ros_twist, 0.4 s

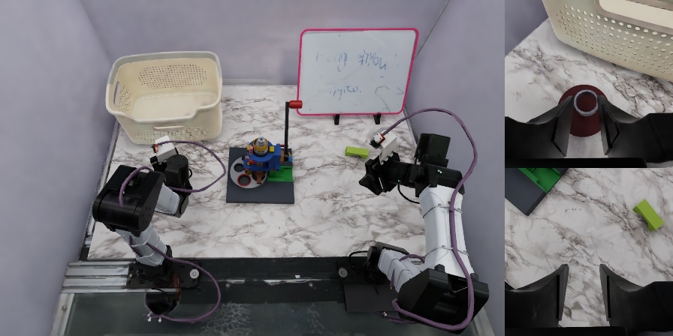R 233 -283 176, 57 47 -67, 64 -77 0, 41. L 360 334 60, 84 49 -25, 50 -86 0, 33. Camera -168 55 940, 49 -1 -87, -1 -100 1

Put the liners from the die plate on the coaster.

right_twist: {linear: {x: 0.000, y: 0.000, z: 0.000}, angular: {x: 0.00, y: 0.00, z: 0.00}}
right_gripper: {position: 0.042}
left_twist: {linear: {x: 0.002, y: -0.001, z: -0.019}, angular: {x: 0.00, y: -0.01, z: -0.01}}
left_gripper: {position: 0.030}
